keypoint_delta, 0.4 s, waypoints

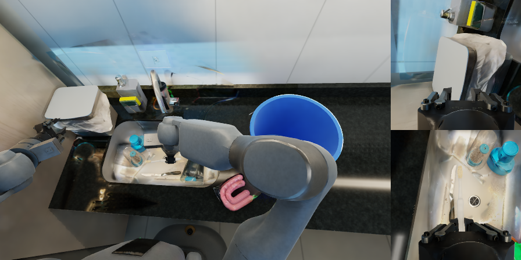R -196 791 267, -25 97 4, -7 -6 100, 12. L -565 576 348, -25 57 78, 18 82 -55, 37. Camera 842, -9 89 45, 99 10 0

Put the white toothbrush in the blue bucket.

R594385491518504529527504505 L500500500499497503500504498
